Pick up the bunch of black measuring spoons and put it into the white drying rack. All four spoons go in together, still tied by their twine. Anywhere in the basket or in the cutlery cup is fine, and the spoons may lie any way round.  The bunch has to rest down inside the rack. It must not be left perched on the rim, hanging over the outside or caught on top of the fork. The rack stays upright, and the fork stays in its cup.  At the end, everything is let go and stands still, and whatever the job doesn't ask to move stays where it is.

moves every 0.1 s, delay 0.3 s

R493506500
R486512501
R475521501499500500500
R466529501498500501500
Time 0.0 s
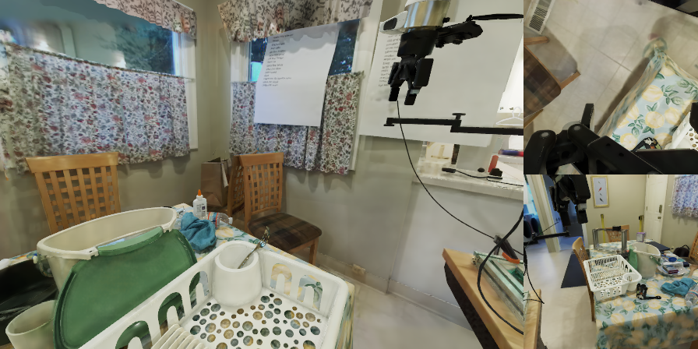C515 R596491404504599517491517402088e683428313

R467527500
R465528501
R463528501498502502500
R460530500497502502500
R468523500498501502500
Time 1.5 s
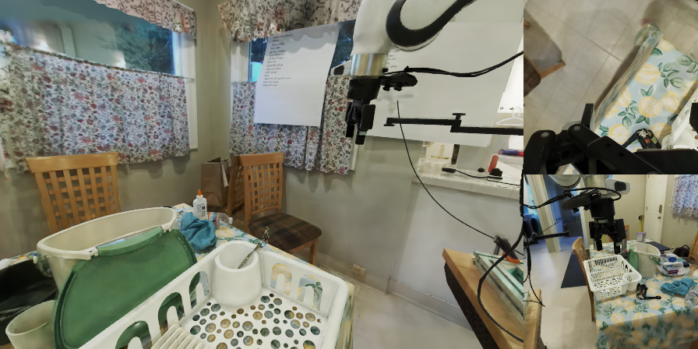C515 R566520405503599511492511401088e657423328

R458526503497501502500
R465521503498501501500
R464524504498501501500
R462525504
R458528503498502502500
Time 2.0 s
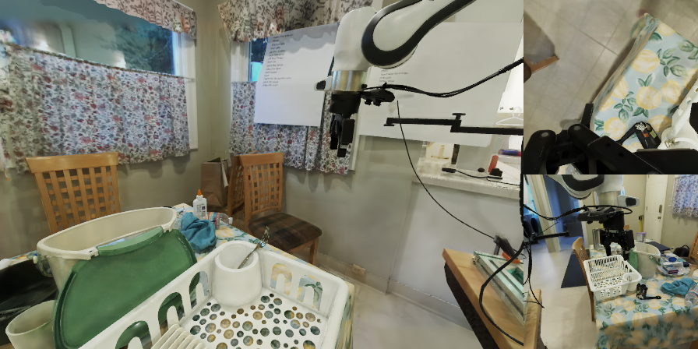C515 R555529405503600509492509401088e646425332

R465522503498502501500
R464523503498502501500
R462525504498501501500
R457528504498501502500
R465522503
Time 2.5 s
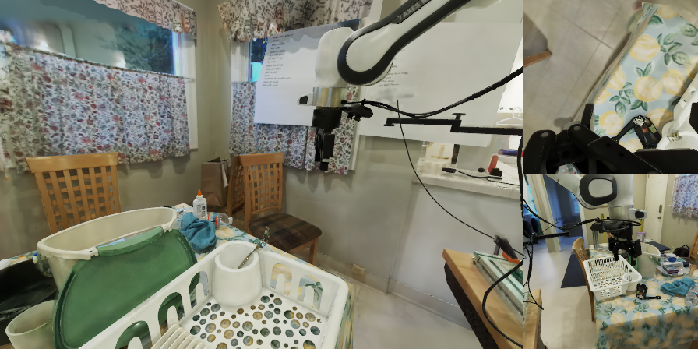C515 R544539406503600507492507401088e634428337

R463524504498501501500
R462525504498501502500
R457528504497501502500
R465523504
R463525504
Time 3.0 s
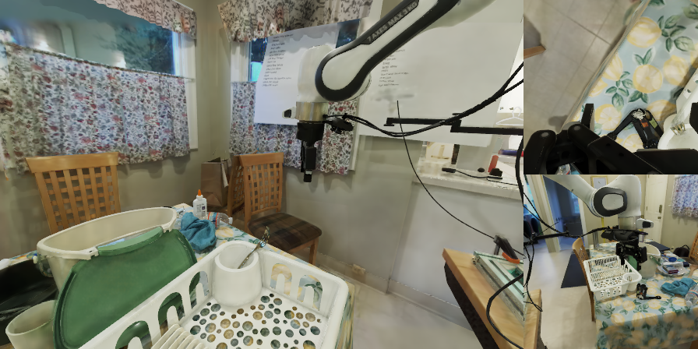C515 R534548406502600505492505400088e623433341

R461527505
R459527504498501502500
R465523504
R468521504
R472517504498501502500
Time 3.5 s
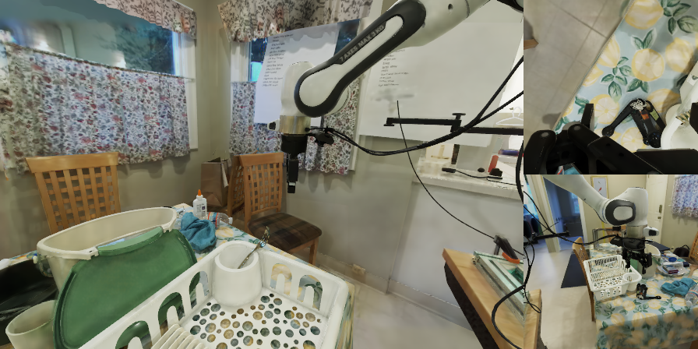C515 R523558406502600503492503400088e613440345

R473515504
R476512503
R479511503
R484507502
R486506502
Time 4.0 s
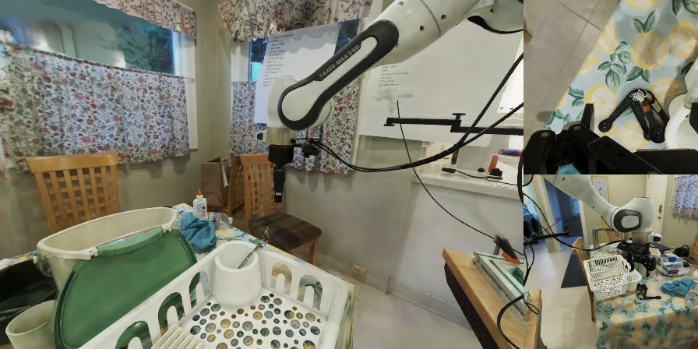C515 R514565407502600502492502400088e605447348

R487505501
R487505501498502501500
R487505501498502501500
R487506500498502501500
R490504500498502501500
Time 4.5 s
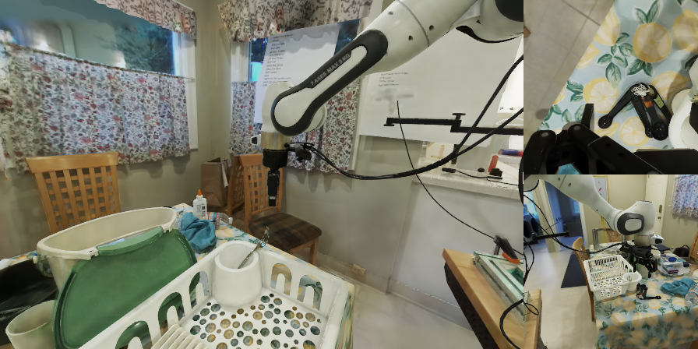C515 R511568407501600502492502400088e602450349

R492502500
R494500500
R495499500
R496499499
R496499499
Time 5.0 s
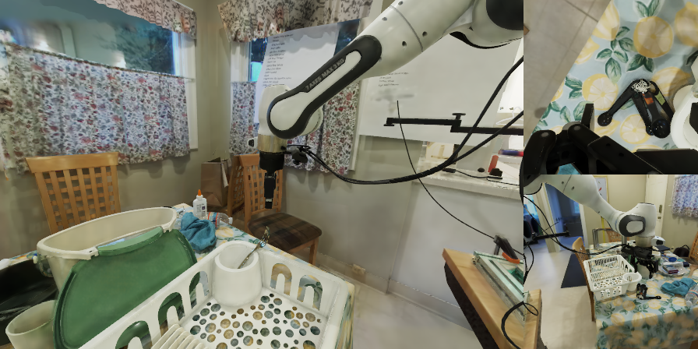C515 R509570408501600501492502400088e601452349

R497499499
hold
hold
hold
hold
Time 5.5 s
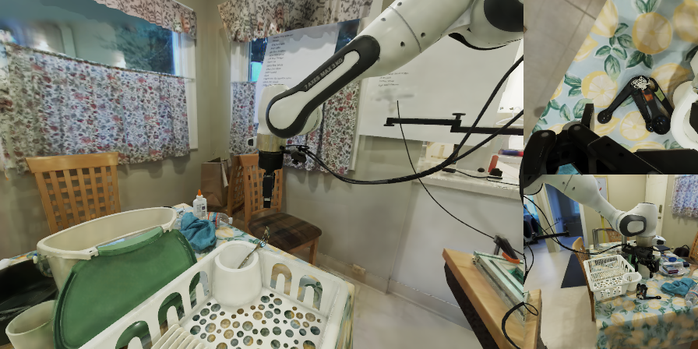C515 R508569408500600500491500400088e601453350

hold
hold
R499504500500497500460
R497507500499494500460
R493513500499488501460
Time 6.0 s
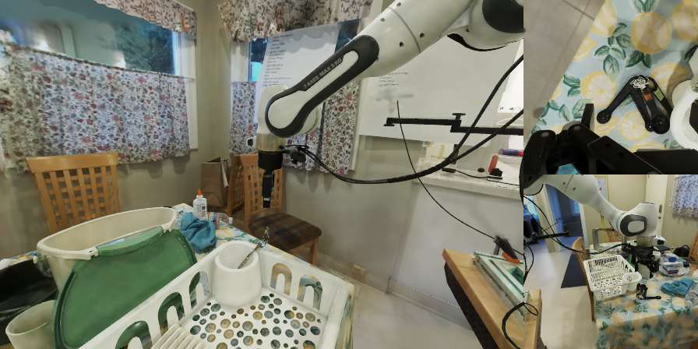C515 R508569408500600500491500400088e600453350

R489518501499483502460
R485523502498478502460
R482527503499474503470
R479529504499472504479
R478530504499472504488
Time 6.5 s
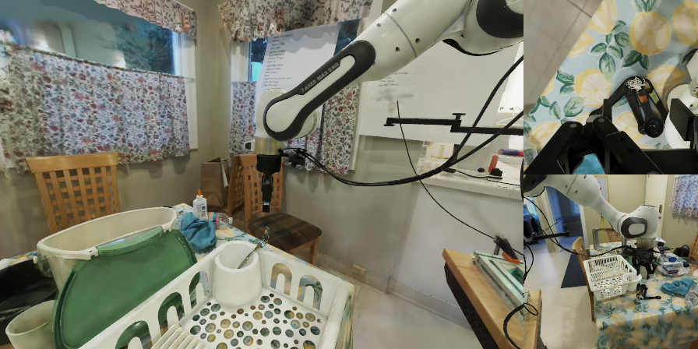C515 R506573406500600497503497400049e599456352

R478530505499471505500
R478529506500471505500
R480528506500471505500
R482528506500471505500
R483534504501475504500
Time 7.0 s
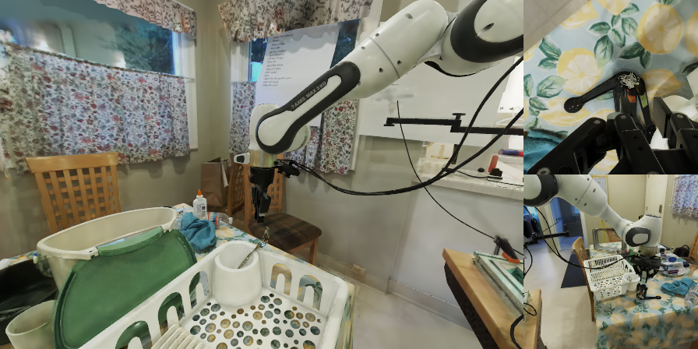C515 R500584405498600492535493406027e595465357

R485539503502480503500
R487535503503485502500
R490533502504490502500
R492529502504493502500
R494525502504495502500
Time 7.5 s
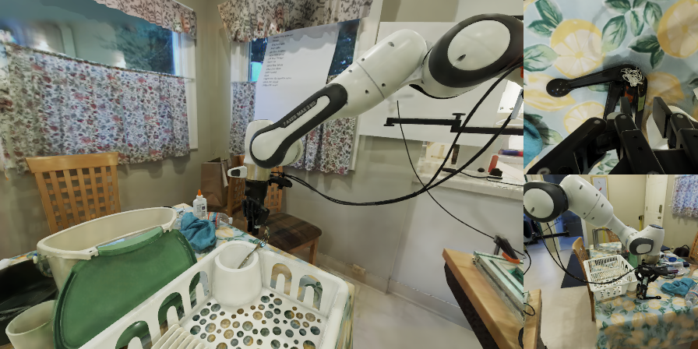C515 R496595404497599488557491418027e592474361

R495521502504495502500
R496517503504495501500
R496512504504495501500
R496510504504496501500
R496509503505496501500
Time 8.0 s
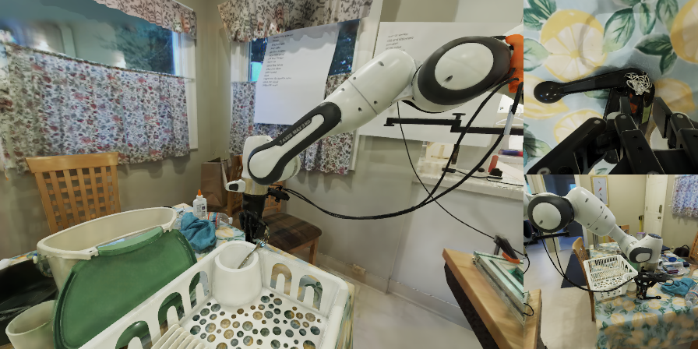C515 R495605402497599487559491420027e590481362

R497510503505496501500
R497511502505496501500
R498512502505496501500
R498509503505496501500
R498506503504496501500
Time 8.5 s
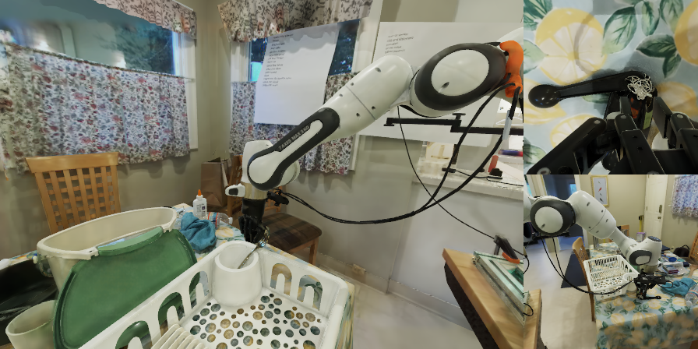C515 R495607402497599487559491420027e590483362

R497503504504496501500
R497502504504496501500
R497502504504496501500
R498502504504496501500
R498502503504497501500
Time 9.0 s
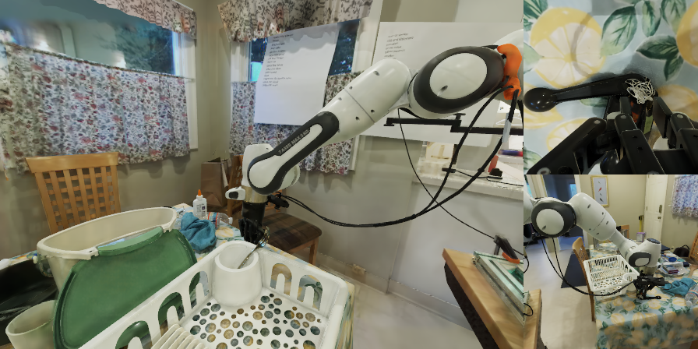C515 R495609401497599487560492420027e589484362

R499502502503498501500
hold
hold
R503500500
R503499500
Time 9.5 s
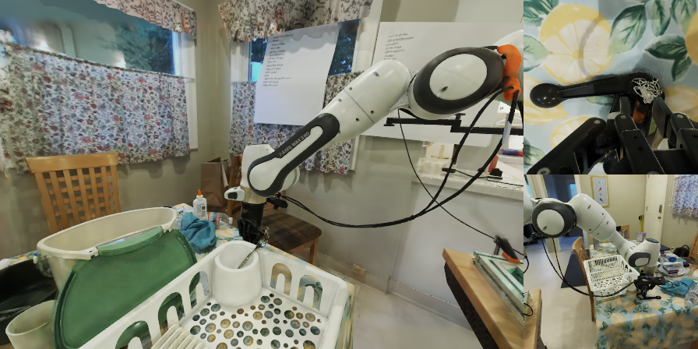C515 R494610402496599491562495422027e589484362

R503499500
R503498501
R502498501
R502497500
R501497499
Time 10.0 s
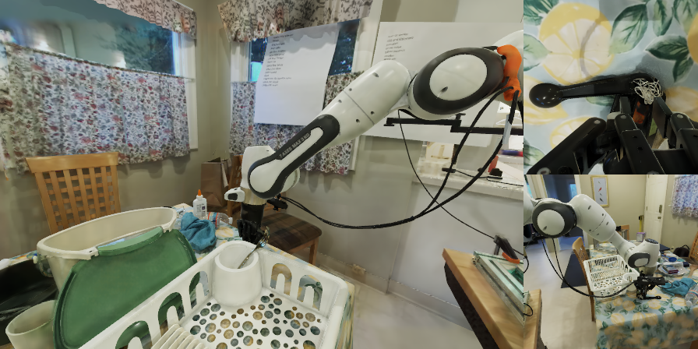C515 R494610402496599491562495422027e589485362

R501497499
R501498499
hold
hold
hold
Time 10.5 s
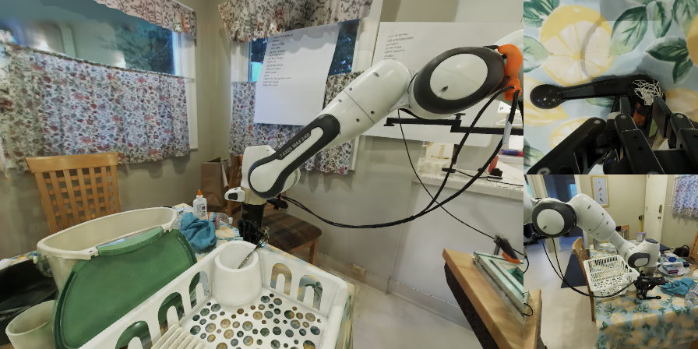C515 R494610402496600491562496422027e589484362

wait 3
R500505498
R501511496
R501510497
R501513496
R500514497
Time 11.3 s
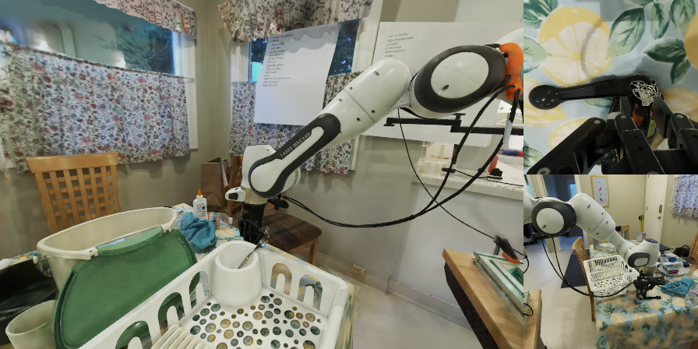C515 R495610402496600491562495422027e589484362

R499515497
R498513498
R497513498
R497514499
R497515498
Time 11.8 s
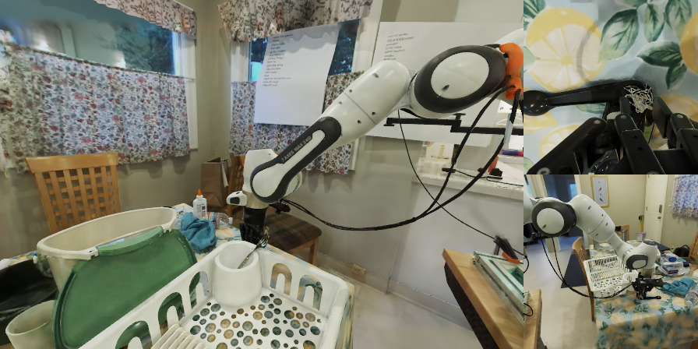C515 R496613400497600491563495422027e589484362

R497514499
R497512499
R496509500
R496507501500501501473
R496506501500501501473
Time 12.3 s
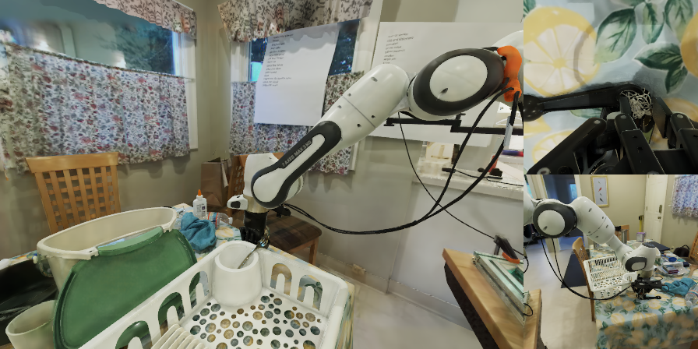C515 R497616399497600491563495422027e589485362

R496506501500501500476
R496506501500500500485
R496506500500500500488
R496506500500500500488
R497506500500500500488
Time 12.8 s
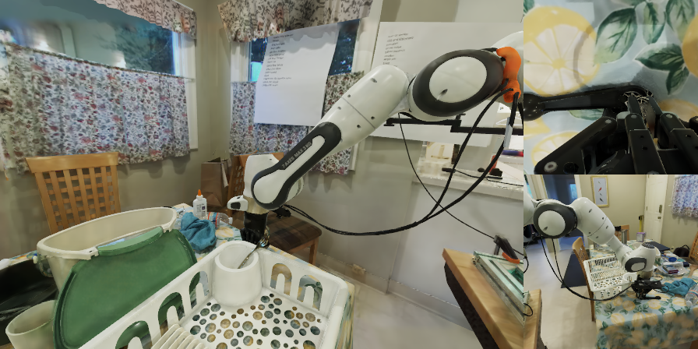C515 R497616400496600491563495422012e588485362

R498506500
R498506500
R498506500
R498506500
R498506500
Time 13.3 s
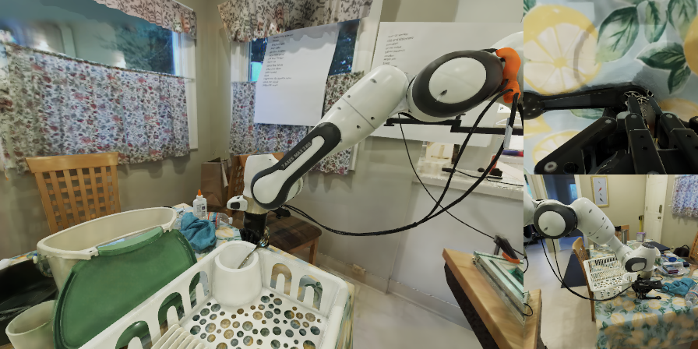C515 R496616400496600491563496422012e588485362

R498506500
R498506500
R498506500
R498506500
R498506500
R498506500
R498506500
R496498502
R495490504
R492474508
R490460511
R491442513
R493428513
R497419509498502498490
R501416506498504498490
R505416502498505498490
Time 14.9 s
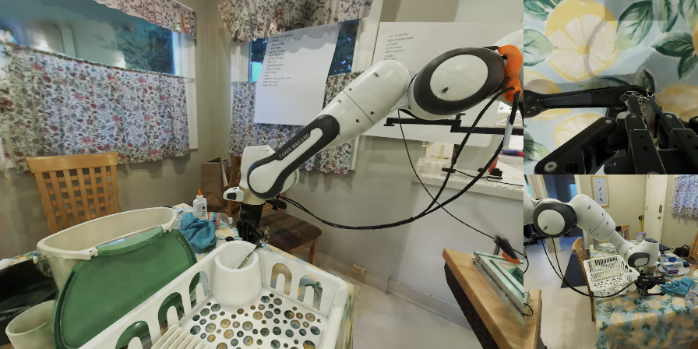C515 R491605404494600493563498422012e589482361

R508418498498505498490
R510419496498505498490
R511420495497505497490
R511420491497505497490
R509420489497505498490
